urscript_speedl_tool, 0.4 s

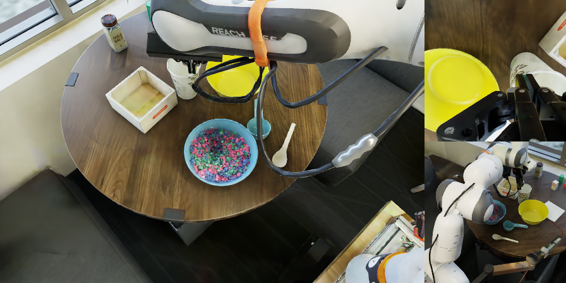R -47 516 466, 1 100 7, -100 0 9, 6. Camera 666, 0 89 46, 100 0 0

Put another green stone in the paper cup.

speedl(in_tool([-0.050, 0.030, 0.022, 0.00, 0.11, 0.00]), a=5)
rq_move(255)
